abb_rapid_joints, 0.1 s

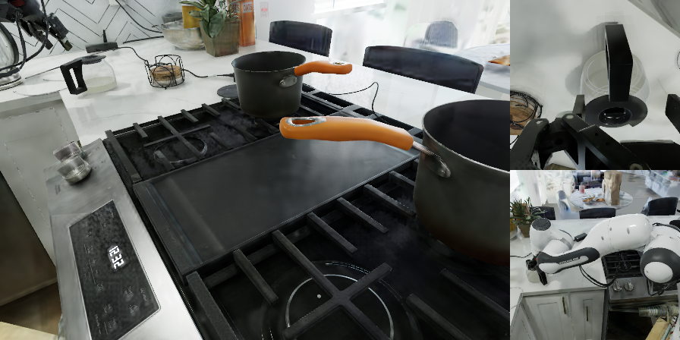R joints 17 19 -1 -95 -15 138 34, 734 177 152, 42 -7 -91, 16 99 0, 75. Camera -58 -641 333, 80 25 -54, 26 -96 -5
MoveAbsJ [16.5,19.0,-0.8,-95.4,-15.2,137.8,34.2], vmax, fine, tool0;
g_MoveTo 74.7;

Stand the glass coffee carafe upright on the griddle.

MoveAbsJ [16.0,21.3,-0.8,-95.2,-15.1,140.1,33.3], vmax, fine, tool0;
g_MoveTo 74.3;
